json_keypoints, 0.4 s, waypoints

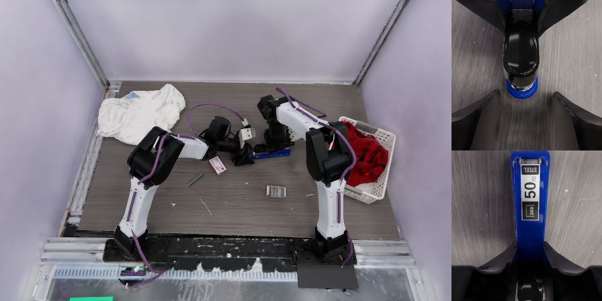R 373 -157 37, 3 -22 -98, -99 -13 0, 25. L 359 -82 20, 9 -91 -41, -99 -12 4, 56. Camera -166 -1 948, 50 2 -86, 1 -100 -1
{"right": {"points": [370.2, -130.8, 154.0, 395.5, -153.9, 36.8, 351.3, -159.7, 36.9]}, "left": {"points": [348.7, 26.4, 70.1, 321.8, -86.7, 21.8, 397.0, -77.9, 18.9]}}

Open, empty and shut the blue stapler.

{"right": {"points": [370.0, -130.3, 153.5, 382.4, -153.6, 36.1, 362.6, -156.3, 36.2]}, "left": {"points": [354.7, 7.0, 70.5, 330.6, -106.8, 22.4, 405.6, -97.1, 21.4]}}
